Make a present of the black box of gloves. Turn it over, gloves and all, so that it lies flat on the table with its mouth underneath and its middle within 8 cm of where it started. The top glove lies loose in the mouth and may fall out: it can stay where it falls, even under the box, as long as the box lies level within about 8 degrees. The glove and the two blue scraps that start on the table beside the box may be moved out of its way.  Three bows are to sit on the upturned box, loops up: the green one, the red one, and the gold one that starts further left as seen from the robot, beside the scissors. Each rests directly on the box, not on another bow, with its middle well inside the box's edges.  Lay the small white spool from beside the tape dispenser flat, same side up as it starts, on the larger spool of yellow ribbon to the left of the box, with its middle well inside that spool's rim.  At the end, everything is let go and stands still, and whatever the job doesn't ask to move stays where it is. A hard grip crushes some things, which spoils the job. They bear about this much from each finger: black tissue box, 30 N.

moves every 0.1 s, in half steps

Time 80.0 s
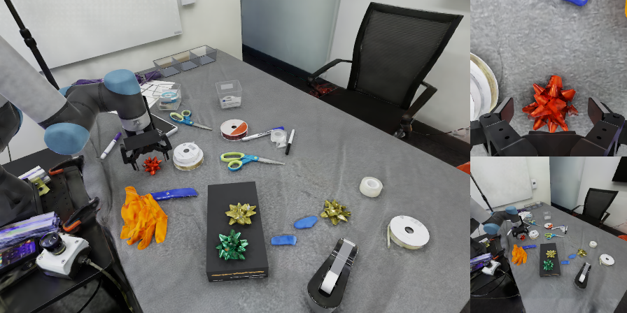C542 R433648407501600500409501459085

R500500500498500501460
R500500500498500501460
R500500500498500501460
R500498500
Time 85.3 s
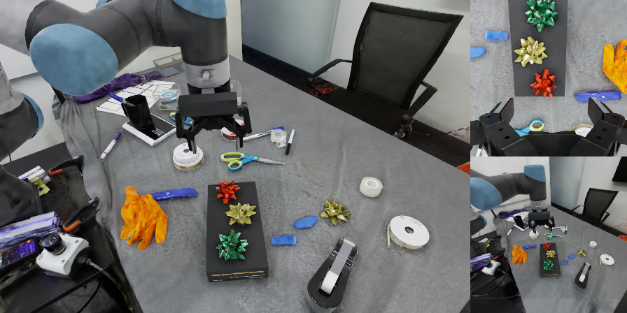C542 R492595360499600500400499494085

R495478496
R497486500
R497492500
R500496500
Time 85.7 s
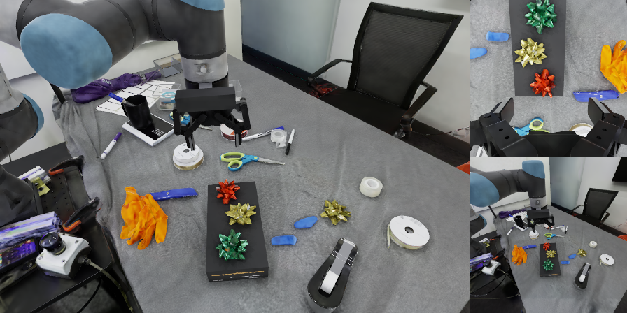C542 R492592359499600500400499494085

hold
hold
hold
hold
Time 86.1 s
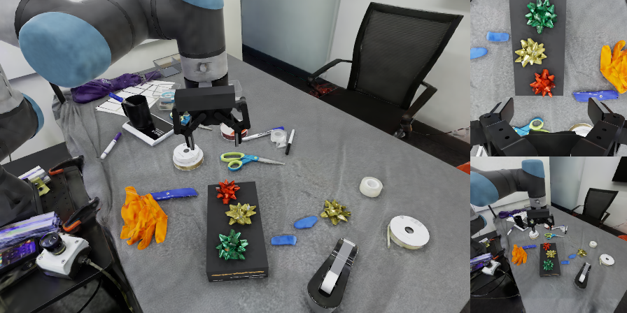C542 R492592359499600500400499494085

hold
hold
hold
hold
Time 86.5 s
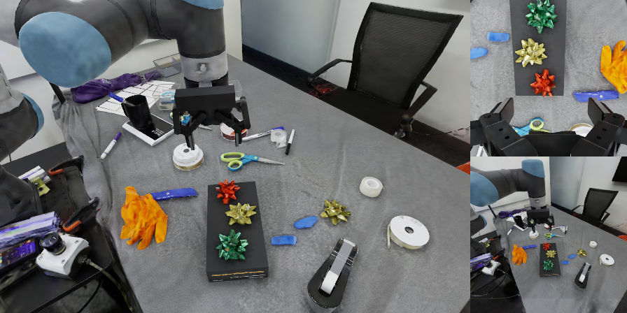C542 R492592359500600500400500494085

hold
hold
hold
hold
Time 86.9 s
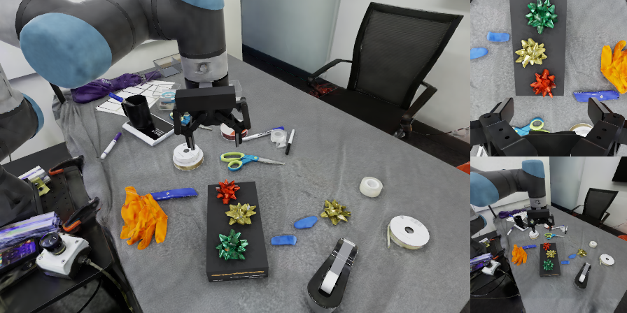C542 R492592359499600500400499494085

done
